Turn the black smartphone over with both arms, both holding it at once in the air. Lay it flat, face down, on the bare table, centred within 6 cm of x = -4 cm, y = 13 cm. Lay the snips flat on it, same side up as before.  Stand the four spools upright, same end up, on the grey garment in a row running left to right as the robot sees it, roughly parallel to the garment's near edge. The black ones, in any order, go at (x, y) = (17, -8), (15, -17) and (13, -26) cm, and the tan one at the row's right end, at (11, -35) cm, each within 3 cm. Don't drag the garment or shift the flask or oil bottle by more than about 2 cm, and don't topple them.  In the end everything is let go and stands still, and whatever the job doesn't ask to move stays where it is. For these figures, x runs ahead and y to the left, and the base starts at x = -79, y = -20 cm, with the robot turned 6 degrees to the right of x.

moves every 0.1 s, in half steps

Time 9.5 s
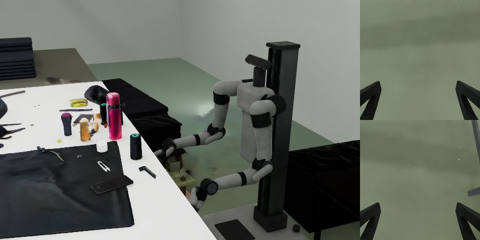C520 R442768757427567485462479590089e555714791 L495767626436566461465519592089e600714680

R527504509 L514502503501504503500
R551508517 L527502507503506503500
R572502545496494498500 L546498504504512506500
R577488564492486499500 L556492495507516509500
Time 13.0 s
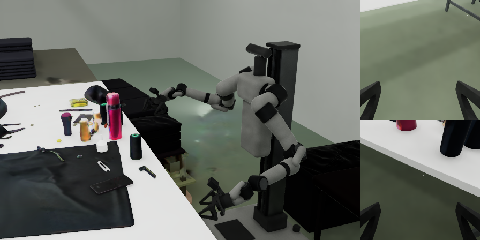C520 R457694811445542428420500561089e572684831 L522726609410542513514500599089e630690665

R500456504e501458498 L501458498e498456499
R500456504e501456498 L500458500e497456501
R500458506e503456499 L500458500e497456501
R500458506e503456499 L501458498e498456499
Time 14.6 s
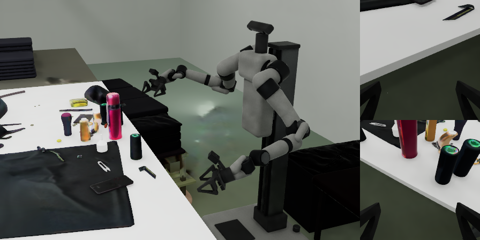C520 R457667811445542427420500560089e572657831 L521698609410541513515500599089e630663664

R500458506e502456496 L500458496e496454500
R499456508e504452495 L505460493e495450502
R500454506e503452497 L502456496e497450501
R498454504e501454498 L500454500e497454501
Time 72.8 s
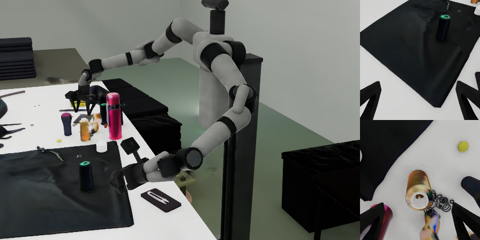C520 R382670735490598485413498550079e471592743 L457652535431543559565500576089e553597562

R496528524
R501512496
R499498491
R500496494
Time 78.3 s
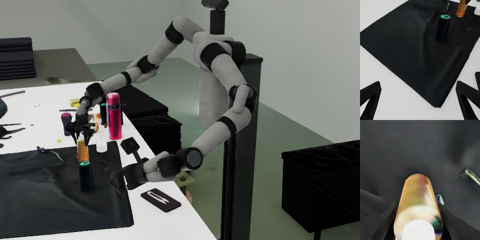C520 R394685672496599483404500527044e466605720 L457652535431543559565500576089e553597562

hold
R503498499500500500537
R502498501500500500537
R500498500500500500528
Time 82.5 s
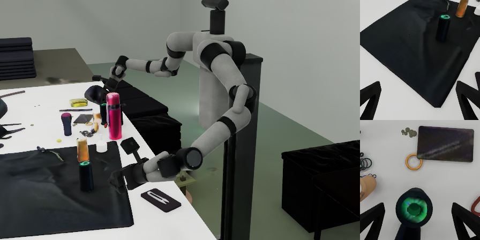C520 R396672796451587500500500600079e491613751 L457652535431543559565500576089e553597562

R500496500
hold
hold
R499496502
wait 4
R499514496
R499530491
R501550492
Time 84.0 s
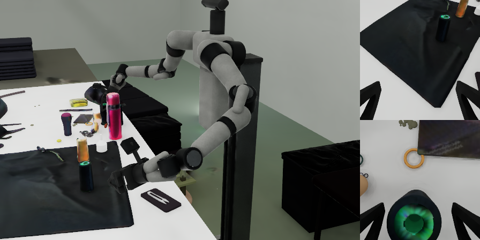C520 R396683795450587500500500600079e488614748 L457652535431543559565500576089e553597562

R499506496
hold
R501504498
R503504499
R501502498
R501504496
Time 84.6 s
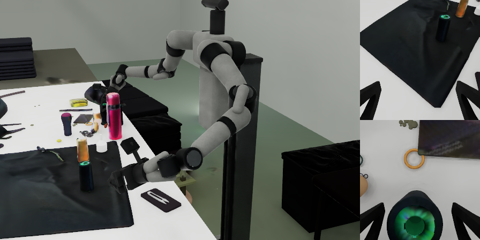C520 R395684795450586500500500600079e487614748 L457652535431543559565500576089e553597562

hold
hold
hold
hold
hold
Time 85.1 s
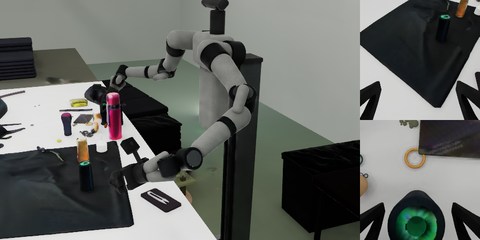C520 R396684795450587500500500600079e487614748 L457652535431543559565500576089e553597562

R500498500500500500460
R500498500500502500460
R500498500500500500464
R502498501500500500477
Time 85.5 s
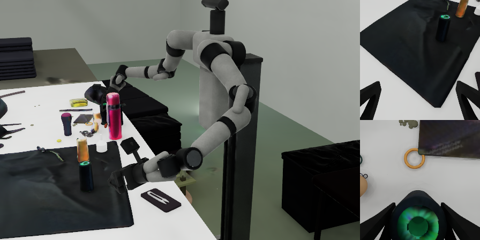C520 R395684795450587501500499600052e487614747 L457652535431543559565500576089e553597562

R500496500500500500478
R502498501500500500478
hold
hold
hold
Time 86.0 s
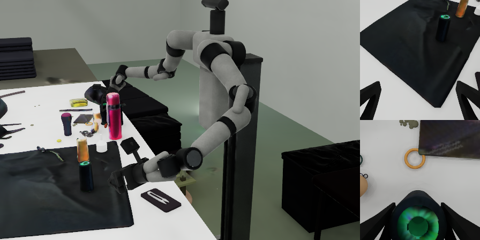C520 R395684795450586501500499600052e488615748 L457652535431543559565500576089e553597562

hold
R502472501500498500490
R500446500500494500490
R499410504500486500490
R491382507501478503490
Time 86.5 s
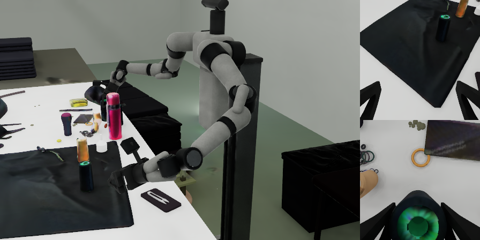C520 R397675793451587496493501600052e492614752 L457652535431543559565500576089e553597562

R491374507503474503490
R495380502503474503490
R491392478502474501490
R486402457502472501490
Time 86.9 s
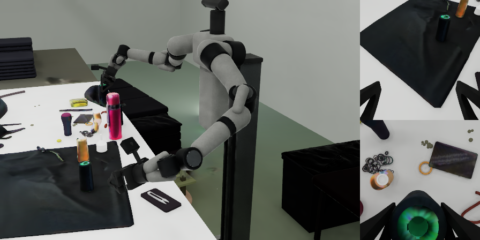C520 R395654791452587487474500597052e495607759 L456652535431543559565500576089e553597562

R473424420500470500490
R467440401502470501490
R464466381500468500490
R463480378499468502490
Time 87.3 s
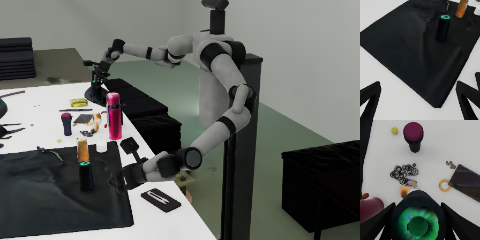C520 R390646771456587478454499589052e494603760 L456652535432543559565500576089e552597562

R465484379499468502490
R466480375499468504490
R469478372498468506490
R473480374498468506490e470476489
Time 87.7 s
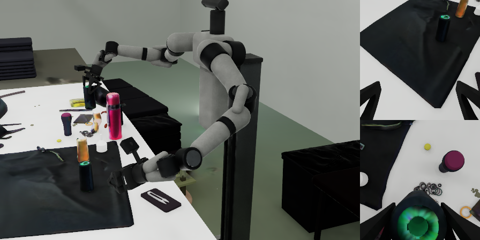C520 R386647746463587468436501577052e489601758 L456652535432543559565500576089e552597562

R477480375499466504490e469474487
R483478375501466504490
R482470377500468506490
R489474371498468506490
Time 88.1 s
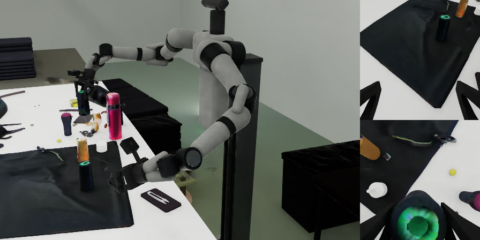C520 R384647722471587461421501561052e483599754 L456652535432543559565500576089e552597562

R498480370499466504490
R500476368498466506490
R506474370498466506490
R510476372499466504490
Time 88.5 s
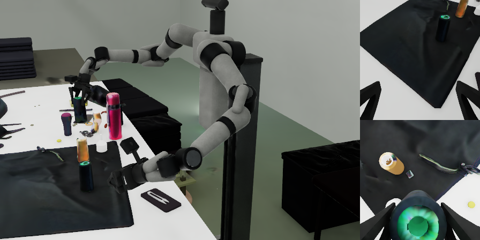C520 R386647697481587455409501541052e477598748 L456652535432543559565500576089e552597562

R518480373499466504490
R520476373496468505490
R525480375497468503490
R529482370497466503490
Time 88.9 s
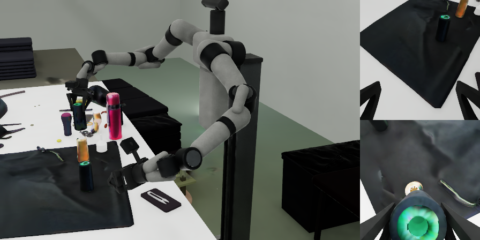C520 R392647673491587451402501520052e472599740 L456652535432543559565500576089e552597562

R529500377499466504490
R528516387499468504490
R525552411497468501490
R518576432497468501490
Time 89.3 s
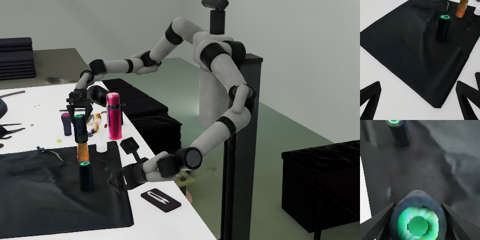C520 R398655653501586450400500497052e468602730 L456652535432543559565500576089e552597562

R507592469500472500490
R507596486500474500490
R503588492500476500490
R503582492500476500490
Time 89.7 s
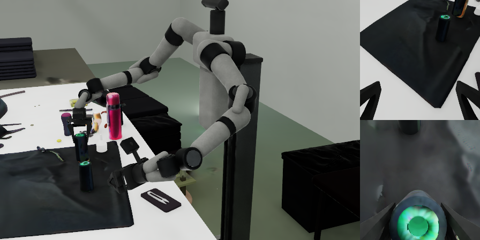C520 R399675651510587452402500479052e468608723 L456652535432543559565500576089e553597562

R501562490498486499490
R500542489
R494514492
R494498494
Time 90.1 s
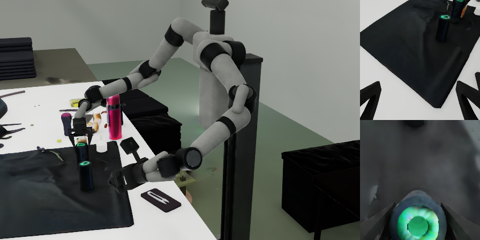C520 R399683650513586451403501475052e468611718 L456652535432543559565500576089e552597562

R496498499
R496498501
R496498499
R496498499
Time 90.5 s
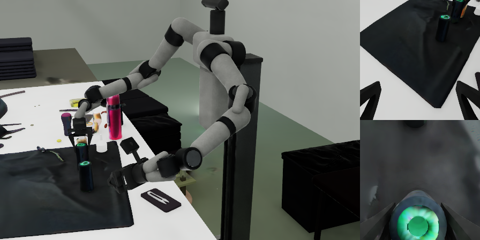C520 R399683650513586451403500475052e468611717 L456652535432543559565500576089e552597562

hold
hold
hold
hold
R499498502500500500529
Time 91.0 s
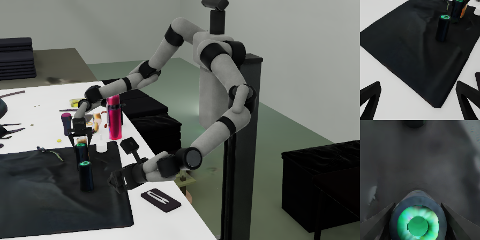C520 R399683650512586451403500475054e468611717 L456652535432543559565500576089e552597562

R499498502500500500529
R499496502500500500524
R500494500499498502505
R501494498
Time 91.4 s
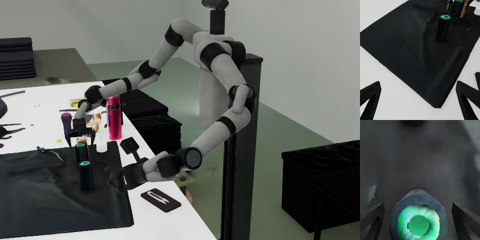C520 R399684650512587451403500475080e468611717 L456652535432543559565500576089e552597562

R501496498
R500496500
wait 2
R500470500
R498442499501502498500
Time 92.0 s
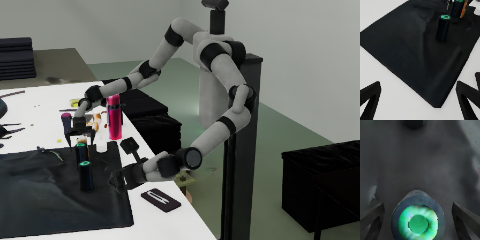C520 R399680650512586451403499475080e468610719 L456652535432543559565500576089e552597562

R486420527503504497500
R475412553504506499500
R458442593508510501500
R446470616511512500500
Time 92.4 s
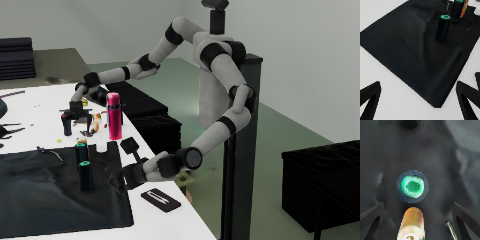C520 R393667660510588453402499479080e467604726 L456652535431543559565500576089e553597562

R446492627511512498500
R449498624509510499500
R454496622508510501500
R460492624508512501500
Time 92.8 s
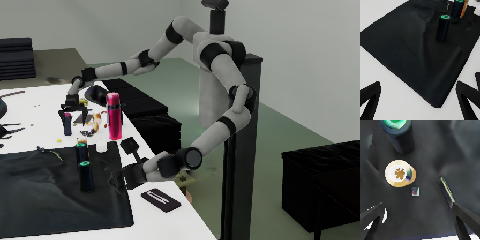C520 R383667685507590458401501486080e466600729 L456652535431543559565500576089e553597562

R469494627509510499500
R475496629509510499500
R484494628509510499500
R493494627509510499500e494468511
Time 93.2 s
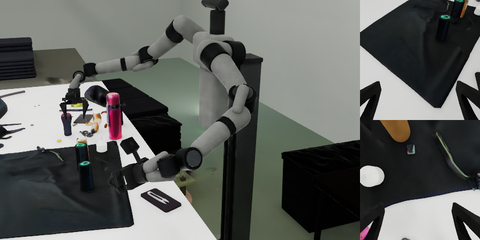C520 R379667710504593463400502493080e466596732 L456652535431543559565500576089e553597562

R505494629508510501500e501468522
R510492631508510501500
R520492633508512501500
R533498627509512499500
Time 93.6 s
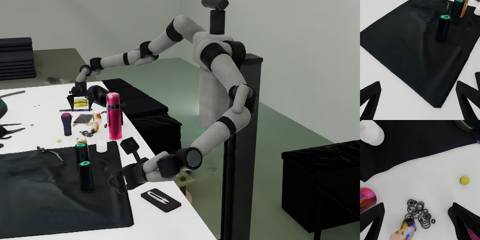C520 R382666736501595468400501500080e467591738 L456652535431543559565500576089e553597562

R547502625509510499500
R553502625511510500500
R562502622511510500500
R569498620511510500500
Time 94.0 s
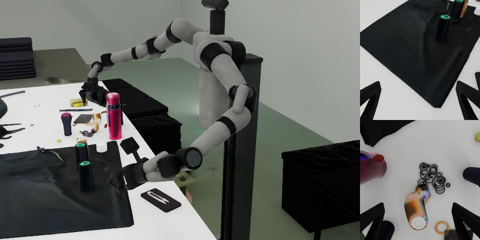C520 R392666759498596473400500507080e475587750 L456652535431543559565500576089e553597562

R577498617510510497500
R582498614510510497500
R584502609511510500500
R587508608511510500500
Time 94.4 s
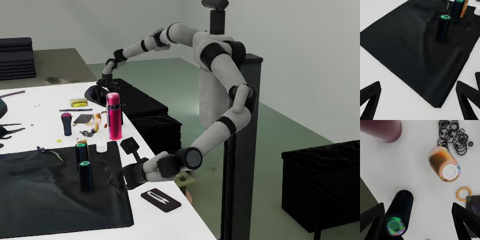C520 R407667780497598479401499513080e483580759 L456652535431543559565500576089e553597562

R572522590509510499500
R556536569507508498500
R532528535503504499500
R514514509
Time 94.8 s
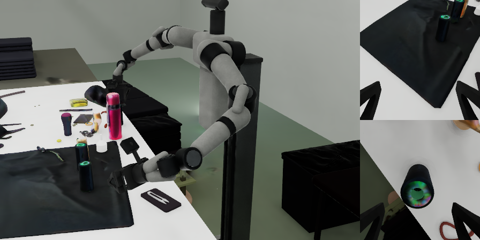C520 R417672792497599483402500518080e486579761 L456652535432543559565500576089e553597562

R499500496
R495498496
R497498497
R499498497
R499498497
hold
R497514490
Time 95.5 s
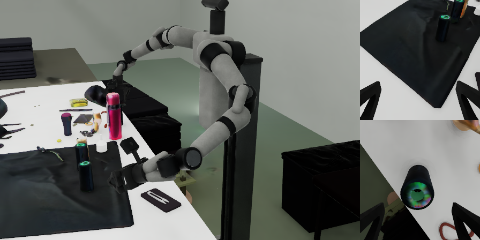C520 R417672792496598483402499517080e486580760 L456652535432543559565500576089e552597562

R496528482
R496546482
R499554491
R503554497
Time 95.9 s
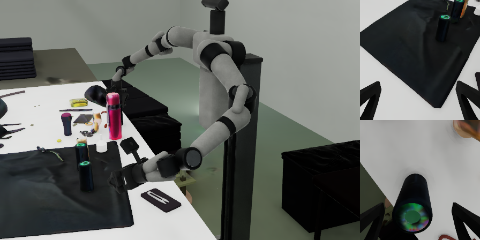C520 R415680789495598483401498517080e485586759 L456652535432543559565500576089e552597562

R507548498
R505526498
R506510500
R506500502
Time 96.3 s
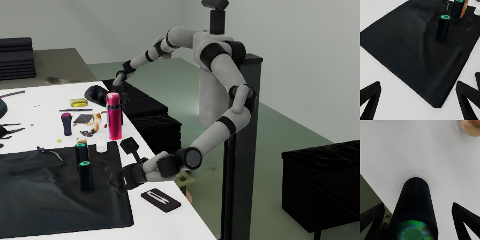C520 R416685788496598482402499517080e484591757 L456652535432543559565500576089e552597562

R504500501
R503498503
R504498506
R504498501
R503498503
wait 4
R500498500501502498460
R500498500501502498460
R500498500502500501463
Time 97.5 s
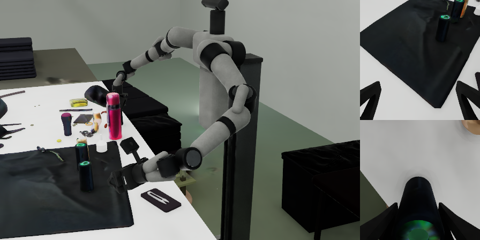C520 R416685789496598482402500518047e484591757 L456652535432543559565500576089e552597562

R498496499502500501482
R498498499500500500482
R500500500500500500483
hold
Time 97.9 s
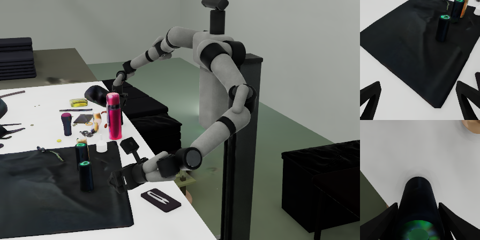C520 R416685789496598483402500518047e484590758 L456652535432543559565500576089e552597562

hold
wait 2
R500470500
R501444498
R493398508
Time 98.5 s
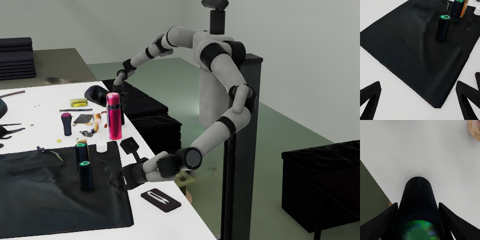C520 R418681786499598481401502516047e485584759 L456652535432543559565500576089e552597562

R485364518505504504490
R481350512505502504490
R485356501
R470382466
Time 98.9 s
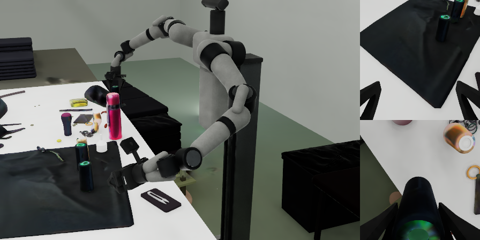C520 R415655786497599483402500518047e489565761 L456652535432543559565500576089e552597562

R454404439
R435438409
R431466397
R428484387
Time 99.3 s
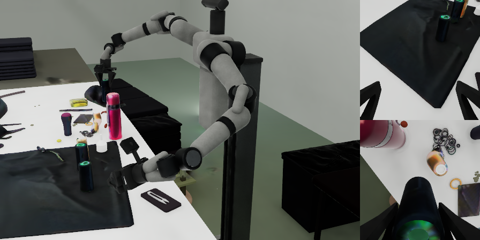C520 R404645770497599484402500519047e488561760 L456652535432543559565500576089e552597562

R430494380
R433494378
R436490375
R444490372
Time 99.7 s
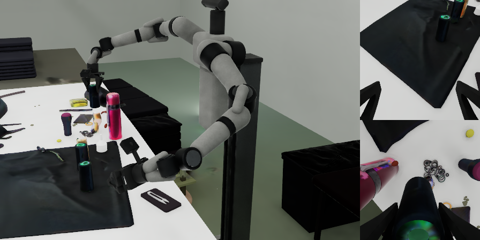C520 R392646747498599484402501519047e481570756 L456652535432543559565500576089e552597562

R449488369
R457488366e459544460
R461488365e459540454
R472492363
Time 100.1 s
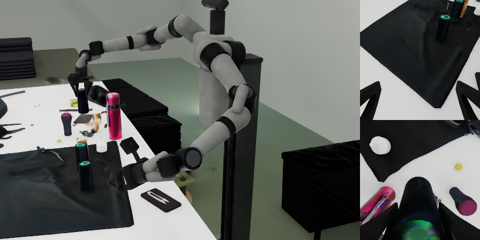C520 R384645722496599484402499518047e473578748 L456652535432543559565500576089e552597562

R481494364
R490492367
R495490365
R503490367
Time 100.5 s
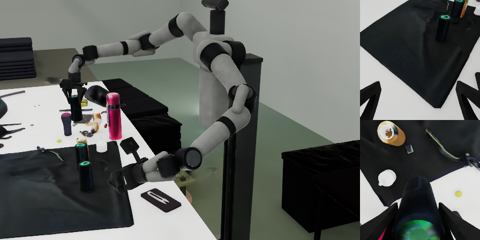C520 R383646697497599484402500518047e466582737 L456652535432543559565500576089e552597562

R510492365
R518490366
R523490370
R529490372
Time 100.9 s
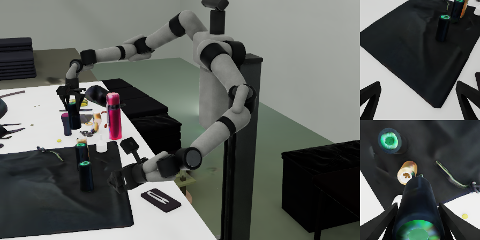C520 R387646672498599483402501518047e462584724 L456652535432543559565500576089e552597562

R533490372
R541492374
R546492378
R549504381
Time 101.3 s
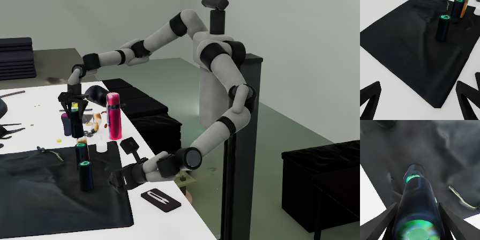C520 R396646648497599483402500518047e459587711 L456652535432543559565500576089e552597562

R548512383
R544548401
R538578416
R526612456
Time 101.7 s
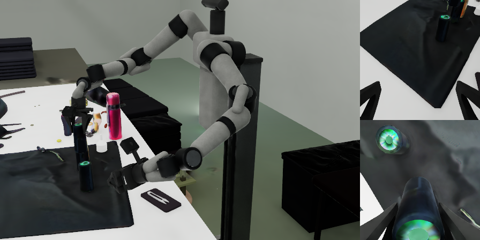C520 R403657630496598483402499517047e461594698 L456652535432543559565500576089e552597562

R516622480
R505610493
R501598498
R503570491
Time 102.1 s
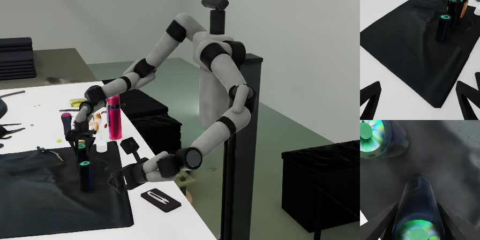C520 R404680630497599484402500518047e465604692 L456652535432543559565500576089e553597562

R502552488
R500522489
R498502493
hold
